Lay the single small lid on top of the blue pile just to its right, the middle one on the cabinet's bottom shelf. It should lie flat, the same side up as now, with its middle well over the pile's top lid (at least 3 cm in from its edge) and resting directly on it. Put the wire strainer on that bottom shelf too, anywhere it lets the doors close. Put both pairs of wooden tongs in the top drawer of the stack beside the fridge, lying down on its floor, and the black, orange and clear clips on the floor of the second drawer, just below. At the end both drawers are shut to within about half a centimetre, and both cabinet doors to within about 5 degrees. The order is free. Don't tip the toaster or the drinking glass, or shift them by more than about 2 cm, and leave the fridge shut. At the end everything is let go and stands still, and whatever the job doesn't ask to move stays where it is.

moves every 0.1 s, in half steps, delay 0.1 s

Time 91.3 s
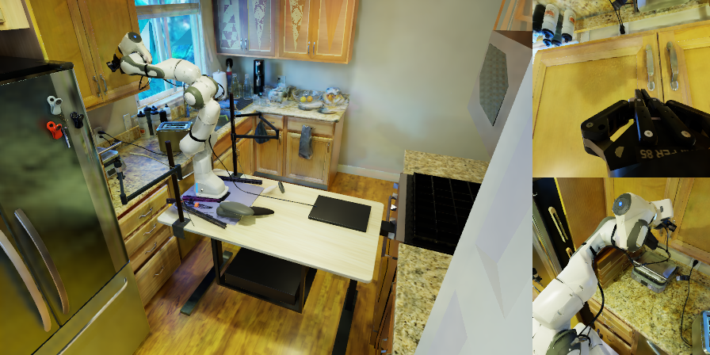C530 R268604740434558548441500419000e412616667

hold
hold
R502526489506494497524
R504552477509488494524
R505562471511486492522
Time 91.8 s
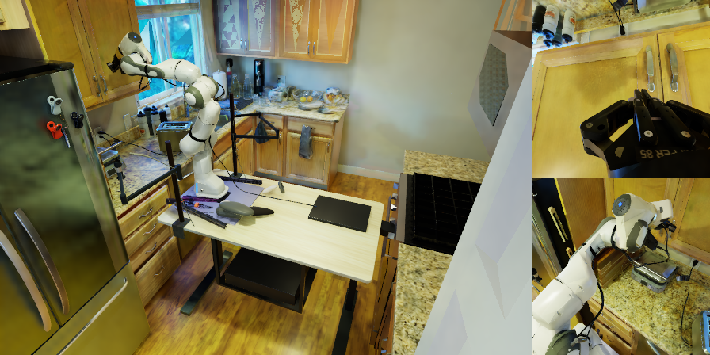C530 R269605740434558548441500419002e413616667

R508572466515482491513
R512576463517480491505
R513582461518478489500
R513566469515480491500
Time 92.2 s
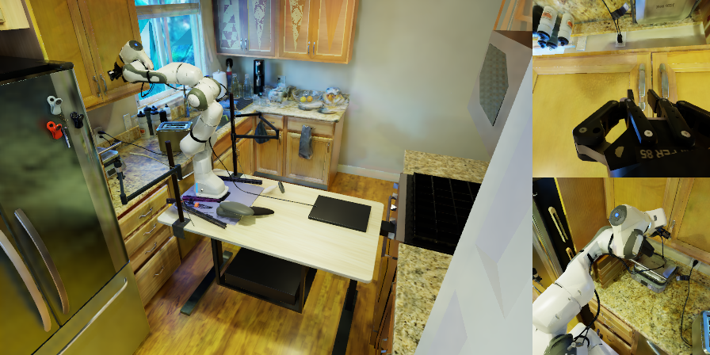C530 R269617734434560545447506415024e417617665

R513566469515480491500
R513568469515480491500
R512576463516478489500
R509562470515480491500
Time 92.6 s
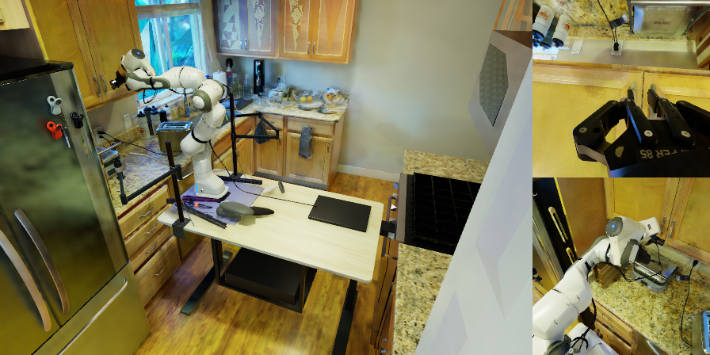C530 R271628729434562543455512412024e422619664

R508562468513480492500
R508566468512478490500
R510574464514476487500
R507558470512480490500
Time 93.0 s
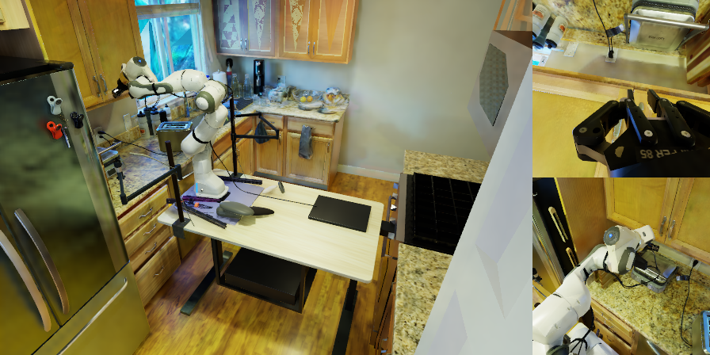C530 R272639724434564539463518409024e426620664

R506560468510478490500
R506564466510478490500
R507572462510476488500
R506558468511480492500
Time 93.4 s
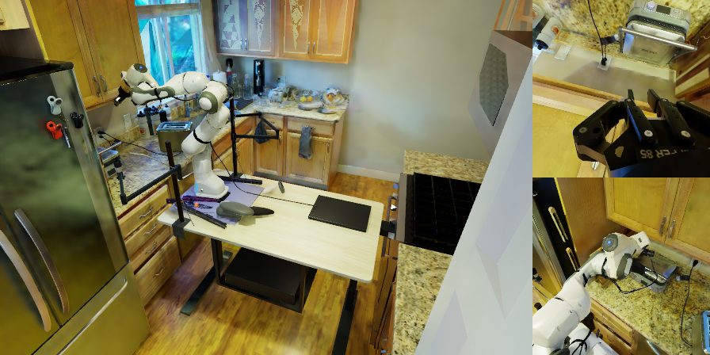C530 R273649719435567536471522407024e428621665

R506558468510478490500
R506562466510476490500
R507572460510474486500
R505556469508478490500
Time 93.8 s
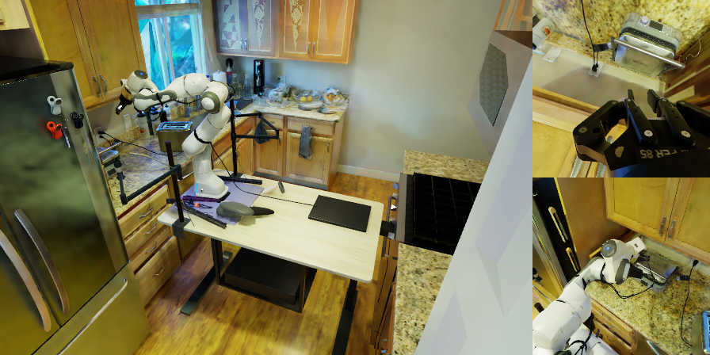C530 R275661713437571531483527405024e430621667

R504558467506478491500
R504560467506476489500
R503572461506474487500
R500556467506478489500
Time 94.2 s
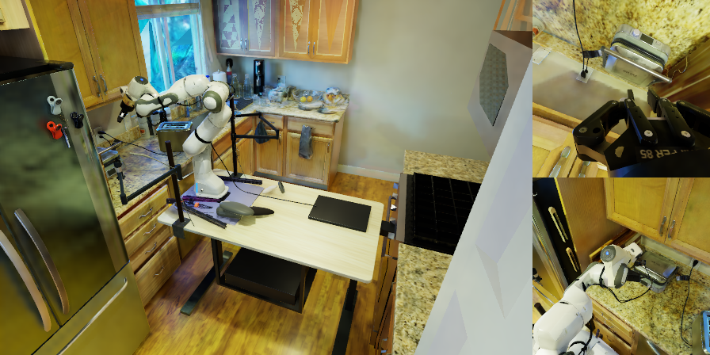C530 R277672708440575527493529404024e431621670

R498560466504478489500
R496564464504476487500
R495574460503474483500
R492560467502478487500
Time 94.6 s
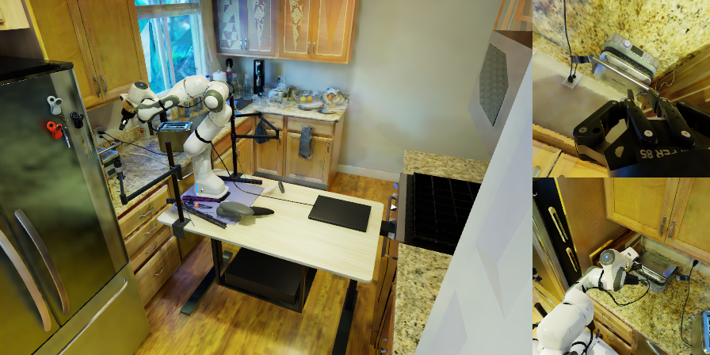C530 R279682703443579523504530405024e431620672

R492562465502476487500
R493566463499476486500
R494576456499472482500
R491560463499478486500
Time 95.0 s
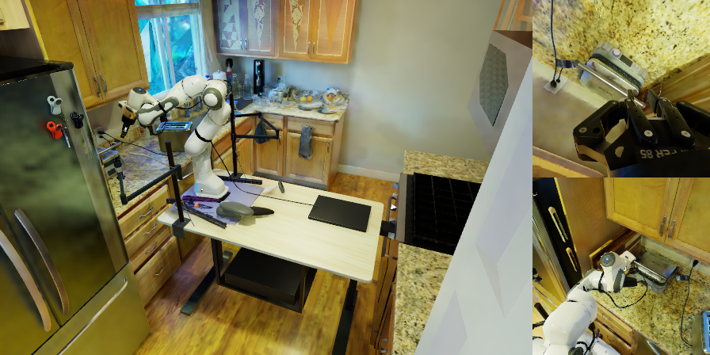C530 R280693697449584518515529406024e429619675

R491564461498478486500
R493566459497476484500
R495576452497474482500
R493562461498478486500
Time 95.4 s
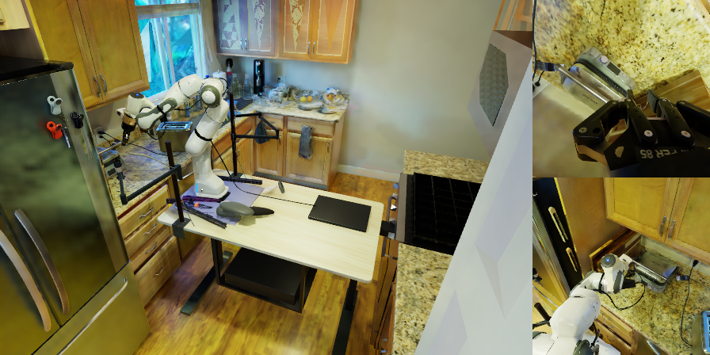C530 R281703692455588513526527407024e424617679

R495564458498478486500
R494568456499478484500
R497576452499476482500
R495562460498480486500
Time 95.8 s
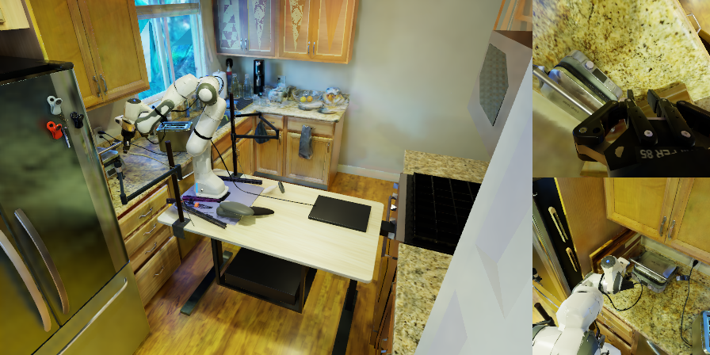C530 R283714686462592510537525410024e418615681

R496564458499480486500
R496568454499480486500
R499574447501478484500
R496562456502482487500
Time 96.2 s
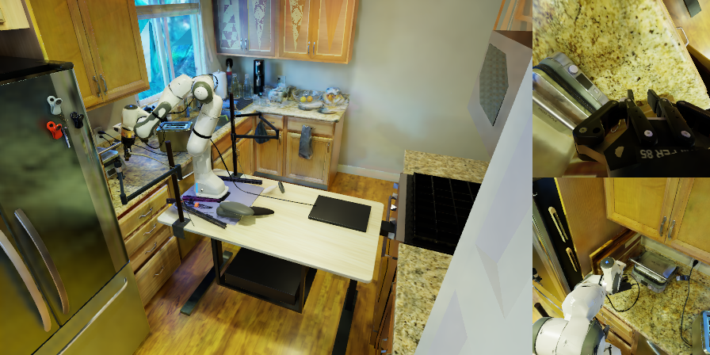C530 R285722682469595508545522413024e412614682

R498564454502482487500
R499566451504480487500
R503572447505478485500
R496558456506482489500
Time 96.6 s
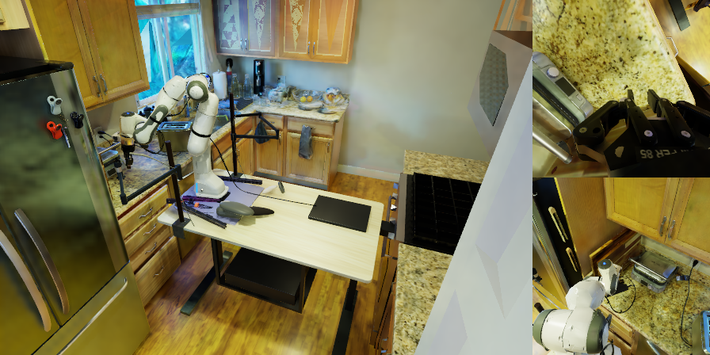C530 R289734675478597507553518417024e404613682

R498560454508482488500
R499562451510484488500
R504568442512484486500
R497556450508488488500
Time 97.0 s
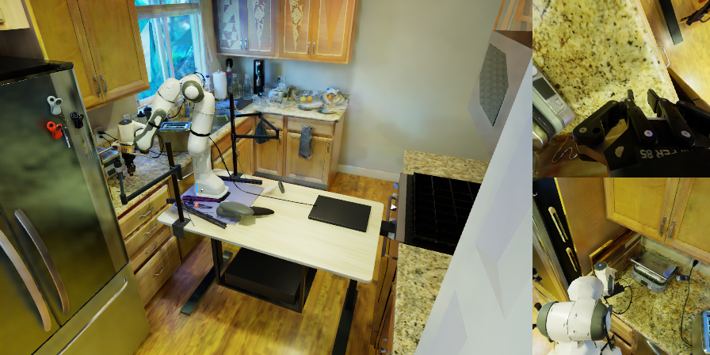C530 R292742670484598509561517422024e398612681

R503558447510490490500
R506558444514490489500
R513564439518488489500
R508552446514492489500
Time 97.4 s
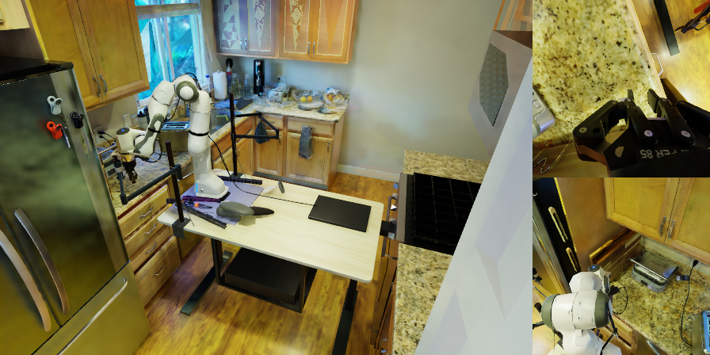C530 R296752663490598515567518428024e388613679

R514552445519492491500
R517552446523492490500
R526558440527492491500
R517548446521494492500
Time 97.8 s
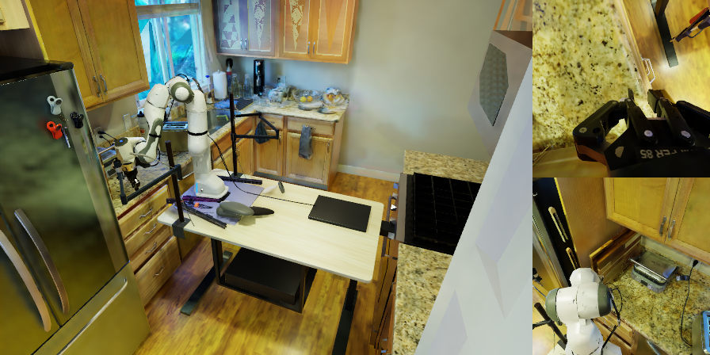C530 R301760656494597524571521433024e380615677

R517556448522494496500
R514562455526492499500
R520574454531490501500
R513562457522492500500
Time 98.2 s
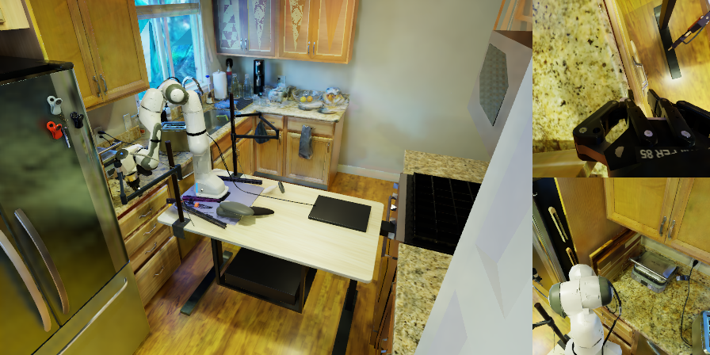C530 R307768651495593536574528439024e371618674

R509570462523492504500e405550466
R505578471526490510500
R504584475528488511500
R504596477527486513500
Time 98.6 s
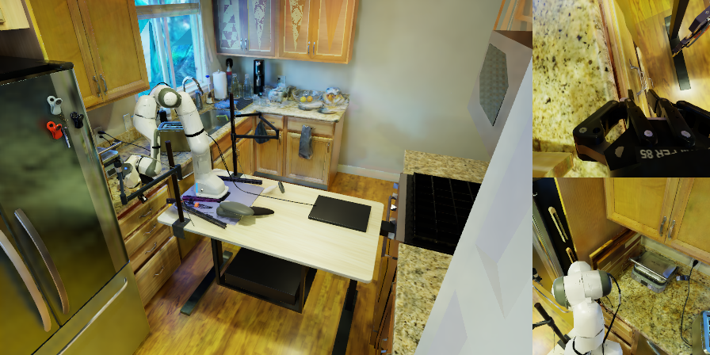C530 R311777648491587548577537448024e361623669

R500594480525486516500
R496588487523488516500
R490574490519490515500
R486562492515492514500
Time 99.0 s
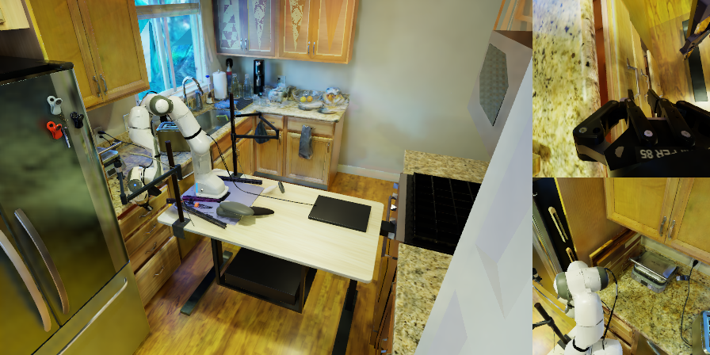C530 R314787647482580557577547458024e351631662

R483550495511492514500
R483542495508492513500
R483534495508494511500
R485530495506494509500
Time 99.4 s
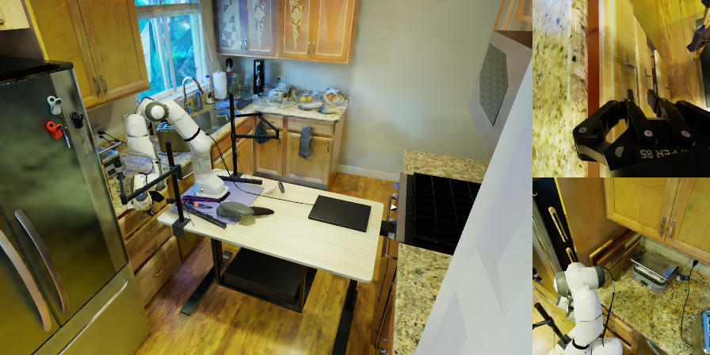C530 R314795648475575561576554465024e345638656

R487528494506494509500
R487528494506494509500
R489528496506496509500
R488524492505496507500
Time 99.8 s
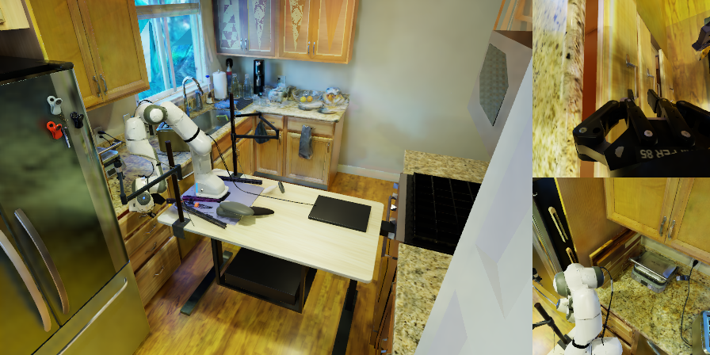C530 R313798649471572563575558468024e344641654

R488518490503498506500
R488514490
R488510490
R488508492
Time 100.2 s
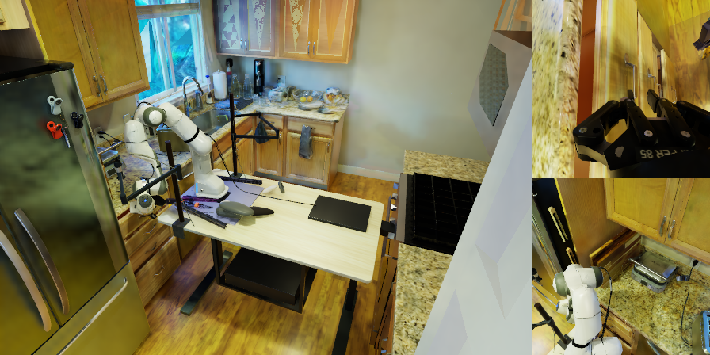C530 R313800649470571564574559469024e343643652

R490508492
R492508491
R495506495
R497504496
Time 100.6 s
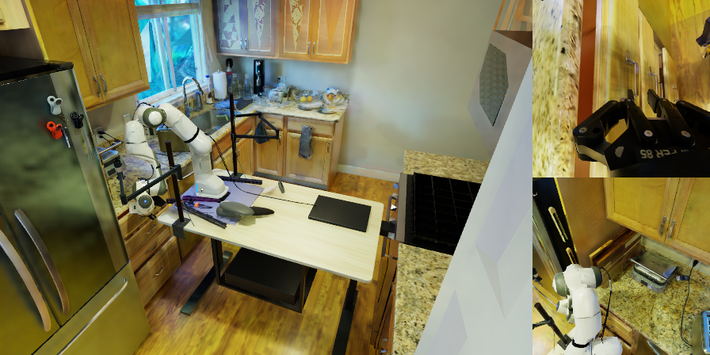C530 R312800648469571564574560470024e343644651

hold
hold
hold
hold
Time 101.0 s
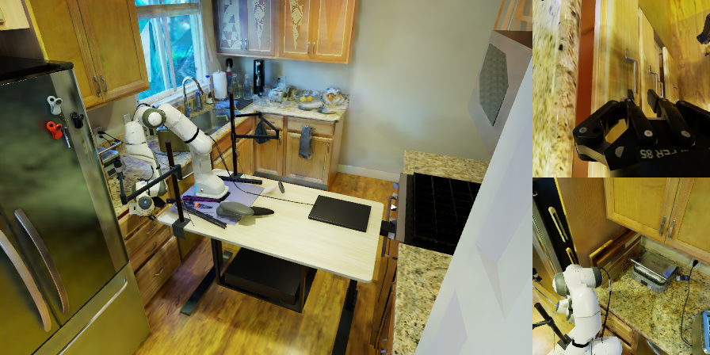C530 R312801648468570564574561470024e342645651

R496508513
R492516522
R490524526
R496522521
R499524514
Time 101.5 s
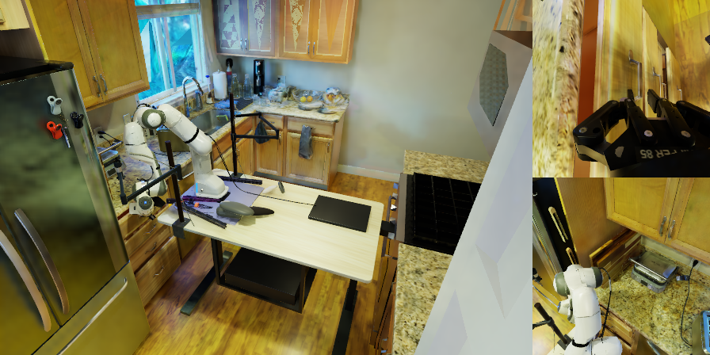C530 R310802651467569565573562471024e341646651

R498522511
R497522509
R498522511495500497500
R498522511495500495500
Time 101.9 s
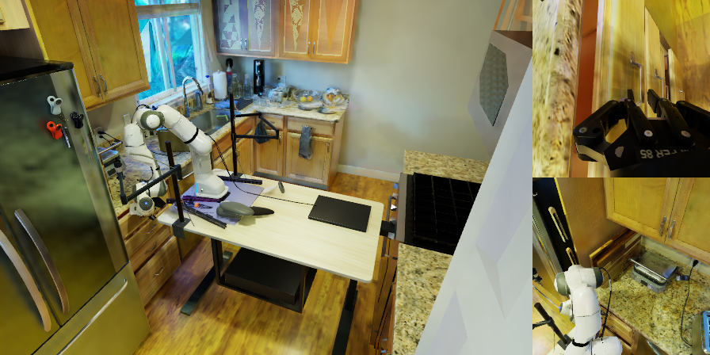C530 R309804653467568565573562472024e340647651

R500524510493500495500
R499520506493502495500
R499516504493502497500
R498512502495502497500
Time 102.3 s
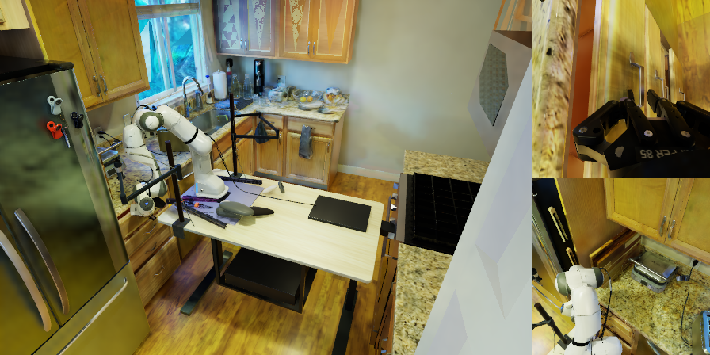C530 R309806654466568565573562473024e339648651

R498510502495502497500
R498508502495502497500
R498508500495502497476
R498508500495502497476
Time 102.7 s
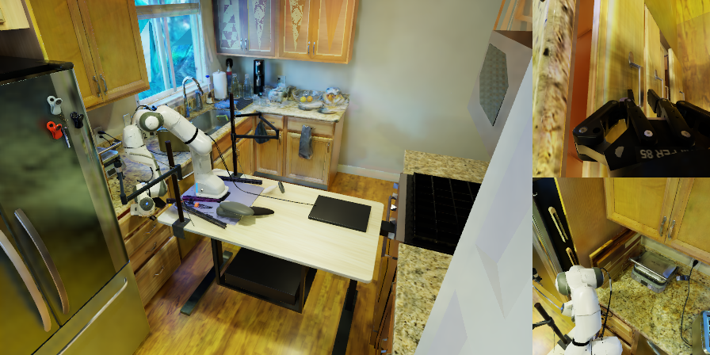C530 R309806655467569565573562472024e339649651

R500506500497502496478
R502504500497500496487
R504504499499500496487
R506504499499498496487
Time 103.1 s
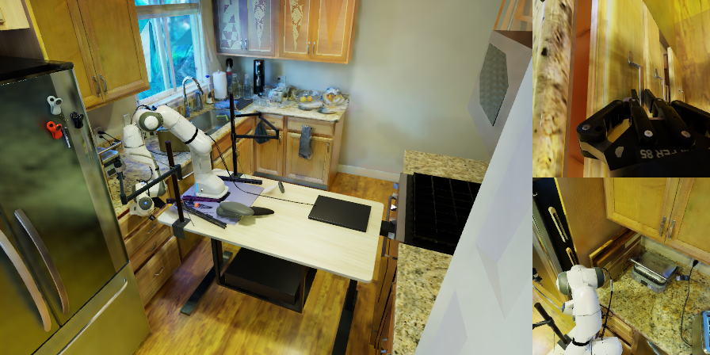C530 R308807655467570564573561470013e338649652

R506504499
R506504499
R506504499
R506504499
R506504499
R506504499
R506504499
R506504499
R506504499
R506504499
R506504499
R506504499
R513504496
R523504492499498494490
R530504488497498492490
R538504485497498492490
R549504481496498491490
R559504477496498489490
R572504473496498487490
R580504469495500485490
R582504469495500485490
R572504473495500485490
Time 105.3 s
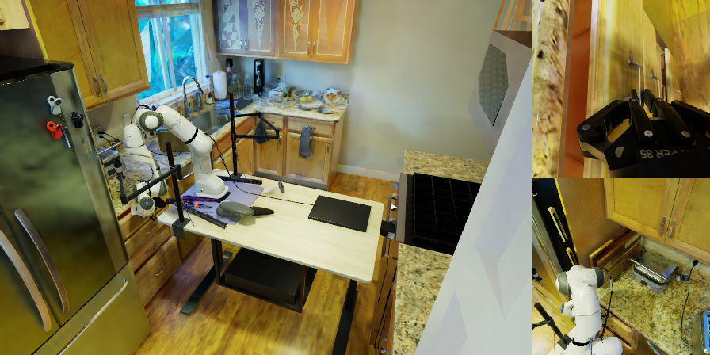C530 R311807654468571563574560470013e339648652

R566504474496500487490
R563504476496500487490
R561504477496500487490
R561504477496500487490
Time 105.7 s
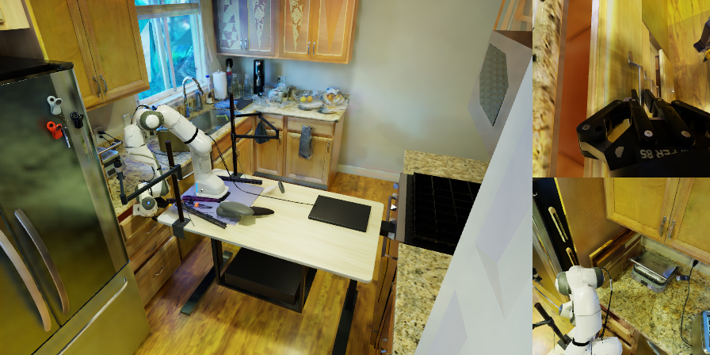C530 R315807652470571563575559470013e339648651

R563504476496500487490
R563504476496498487490
R557504478496498487490
R551504481496498489490
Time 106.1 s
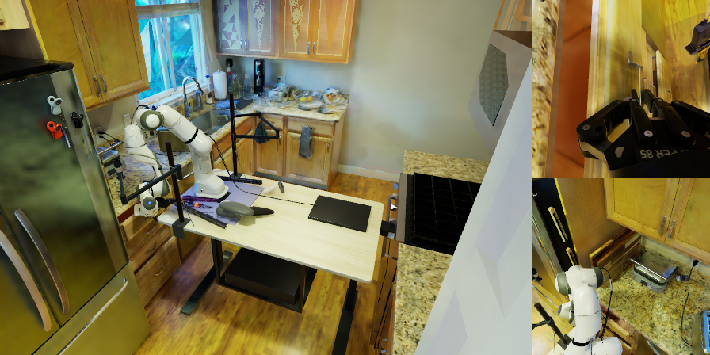C530 R318807651471572563576558469013e340648651

R547504481496500489490
R544504484496500489490
R544504484496500491490
R544504484496500491490
R544504484496500491490
R542504484496500491490
R519502493497500492514
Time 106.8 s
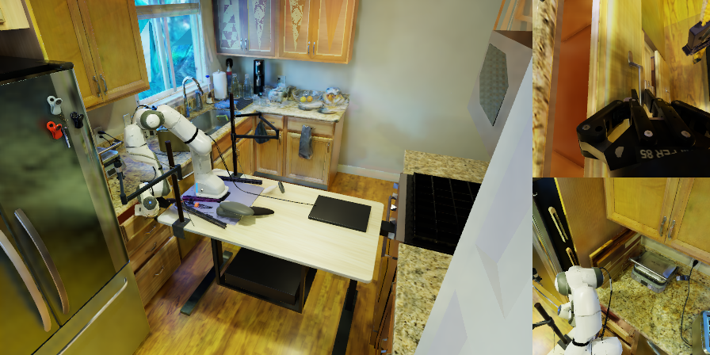C530 R318807651471573562576557469013e340647651

R496502503499500494507
R498502502499500494507
R497498505
R501474494498510500500
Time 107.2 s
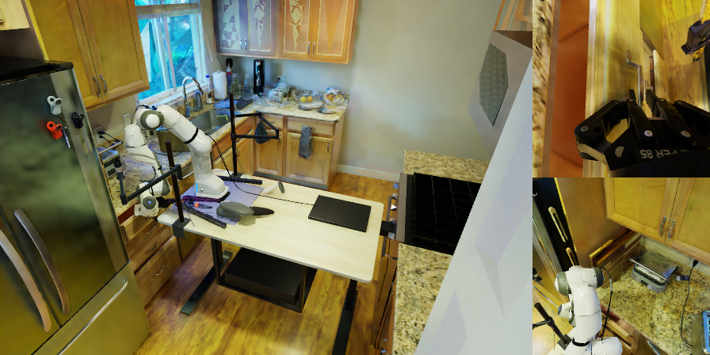C530 R318807651472573562576556468019e339647651

R503452485497520505500
R504430477492534512480
R505410471489544516480
R508410474483548519482
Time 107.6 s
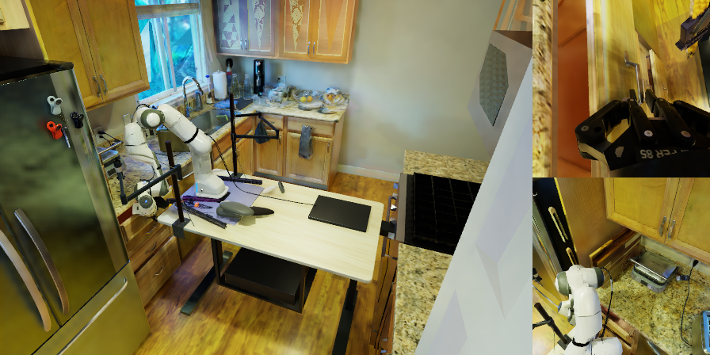C530 R319805649477575562572556459014e340646652

R500500500500500500500
R500500500500500500500
R498502500504490499504
R502500500504492499500
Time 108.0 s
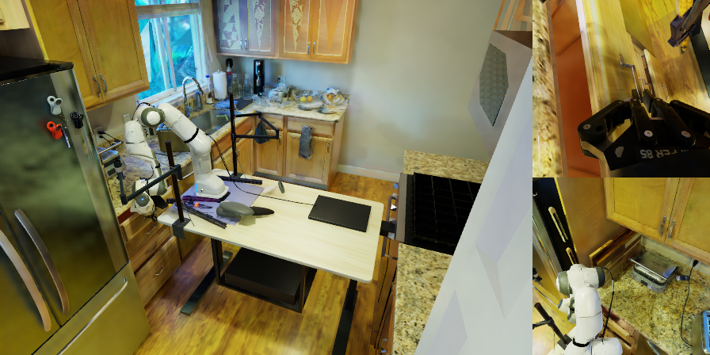C530 R319804649481577561567556451010e340645654

R502498500504494499500
R504498499504494497500
R504496499
R504496499
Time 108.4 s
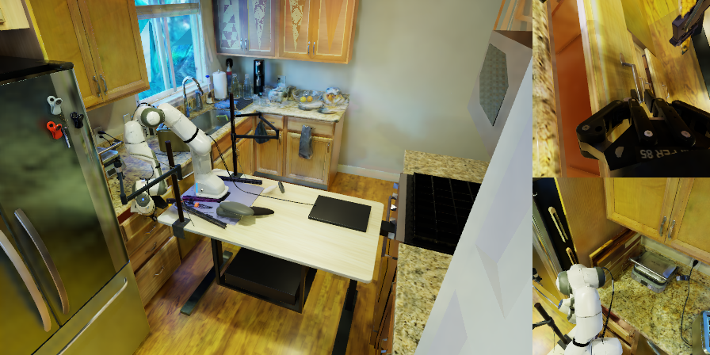C530 R318805649480577561568556452014e340645654

R504496499
R508482490
R511470484
R511456480500506502500
R510442478497514507500
R509426480492526514486
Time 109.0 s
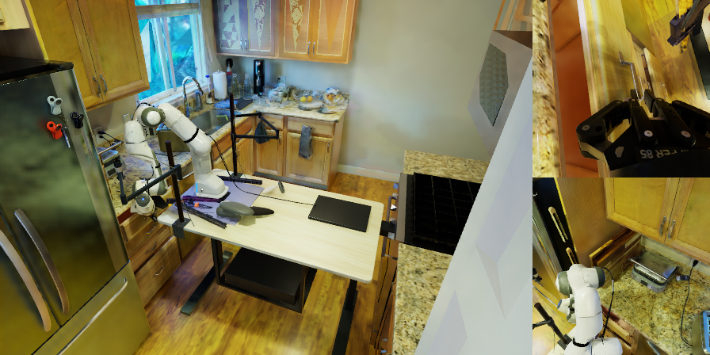C530 R319804647480577561568555452014e341644654

R508416486489536518486
R509416492483544519488
R512420500479548520500
R513428502475550521500
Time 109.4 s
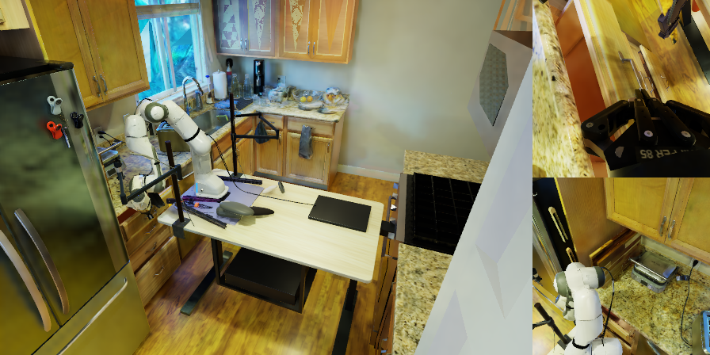C530 R317796643483579559556557439000e346638656

R514434501475550519500
R514438501473550519500
R516440497473550519500
R506446499473550521500
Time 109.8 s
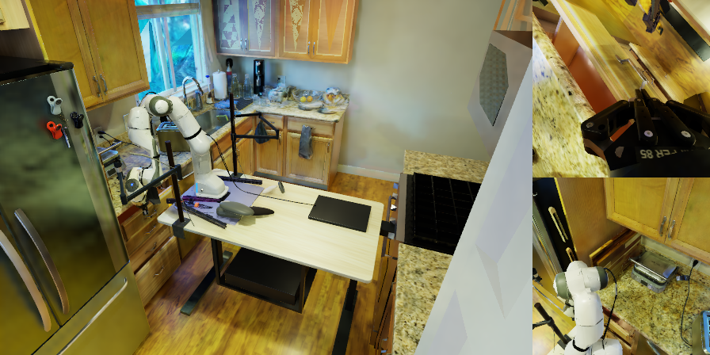C530 R316789642489585551534552422000e351631662

R498452500471550521500
R480464504472548523500
R467474506470546526500
R457482510470546526500
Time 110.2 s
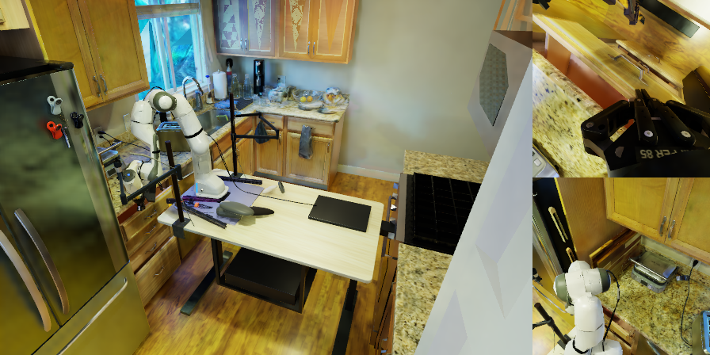C530 R313784640490590543513544411000e356626666

R451488509470546528500
R453490509474542525500
R456490506476538525500
R474490503483526517500
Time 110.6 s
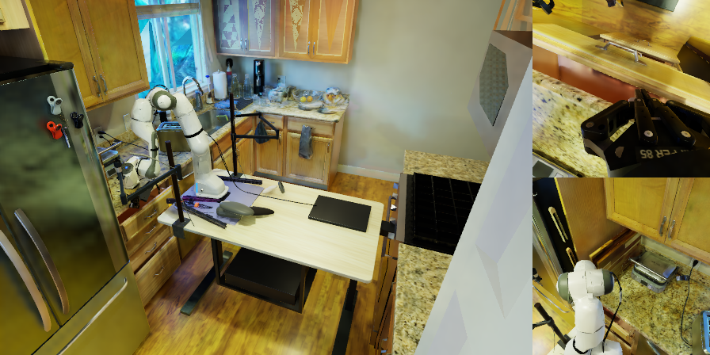C530 R304783641487594532489530405000e356625670

R488490500490516512500
R498510498493510507500
R501532496493510507500
R503552495493510505500
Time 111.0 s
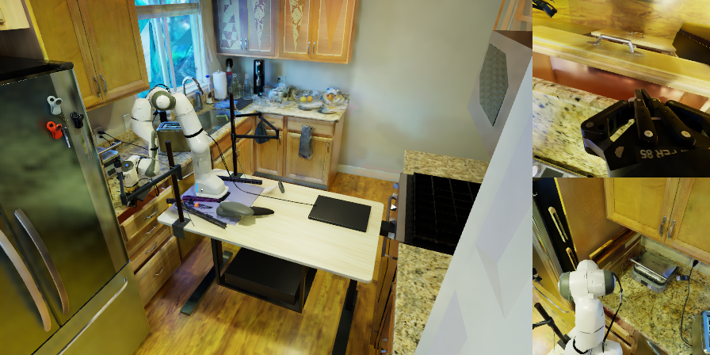C530 R300783642483595526477522405000e355626671

R505570493492512503500
R510564488492510501500
R513552483494508501500
R520532478496506501500
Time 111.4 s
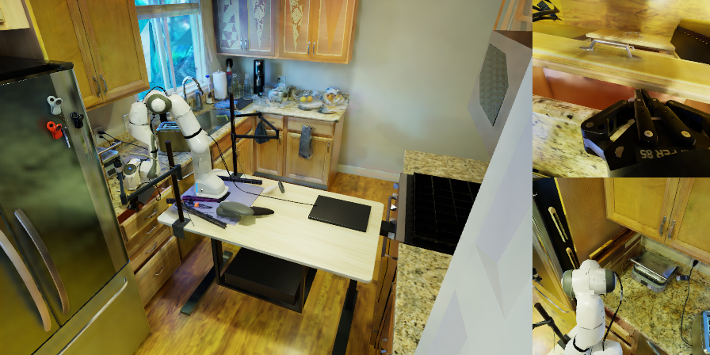C530 R300791643482595524473519406000e350630670

R528516477
R540508472496504501500
R550506471493504497500
R558506471491504496500
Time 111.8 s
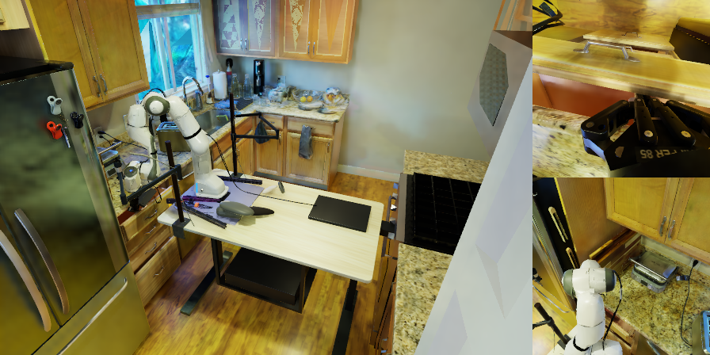C530 R300793642482595524472518406000e348632669

R564506472491506494500
R576506468486508490500
R587506464483508487500
R594506461481510485500
